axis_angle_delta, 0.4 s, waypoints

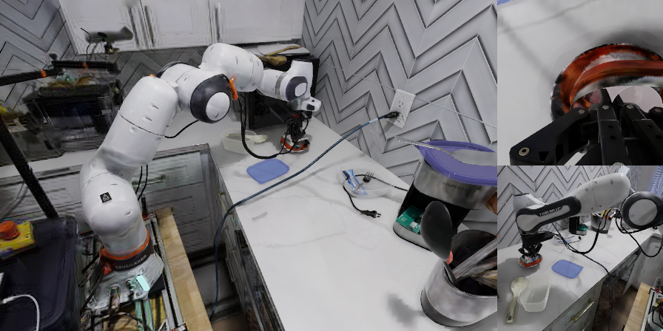R 708 207 40, 0 0 -100, 14 99 0, 6. Camera 114 -558 577, 36 74 -57, 90 -44 -1

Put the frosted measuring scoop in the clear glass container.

position: -1.3 0.9 7.4; rotation: 0.03 0.99 -0.15 0.3; gripper: 0.0
